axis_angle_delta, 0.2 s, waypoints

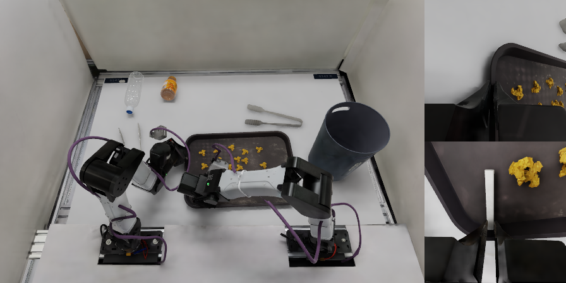R 140 76 30, 42 13 -90, -28 -92 -26, 8. L 344 143 21, 86 -30 -41, 3 -79 62, 7. Camera -179 21 945, 52 2 -86, 0 -100 -2

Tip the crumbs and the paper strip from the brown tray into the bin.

right position: 0.4 -0.2 -0.9; rotation: 0.07 -0.92 0.38 2.4; gripper: 0.0
left position: -0.1 0.0 -0.5; rotation: 0.39 0.70 -0.60 0.8; gripper: 0.0
